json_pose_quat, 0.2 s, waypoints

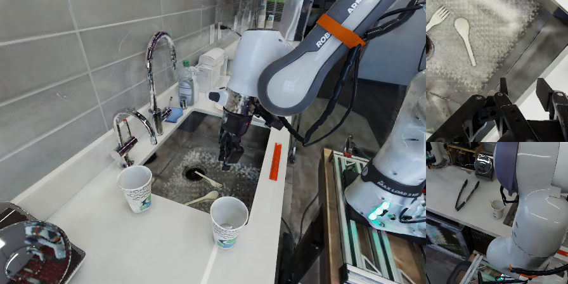R 436 126 286, 9 15 -99, -58 81 7, 40. Camera 321 553 692, 27 -75 -61, -92 -38 6
{"arm": {"position": [0.436, 0.126, 0.286], "rotation": [0.066, -0.300, 0.950, 0.056], "gripper": 0.040}}

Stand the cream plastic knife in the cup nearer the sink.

{"arm": {"position": [0.470, 0.102, 0.245], "rotation": [0.027, -0.233, 0.971, 0.041]}}
